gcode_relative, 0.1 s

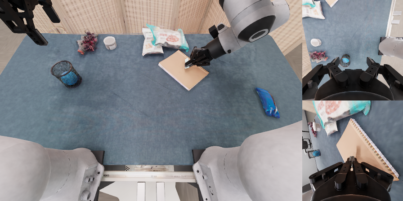R 440 -196 47, 4 66 -75, -4 -75 -66, 2. L 324 244 304, -3 0 -100, -100 0 3, 85. Camera 20 -9 511, 44 -1 -90, -1 -100 0

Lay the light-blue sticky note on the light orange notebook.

T1 G91 G1 X0.4 Y-0.1 Z0.1 A0.0 B0.0 C0.0 S0.3
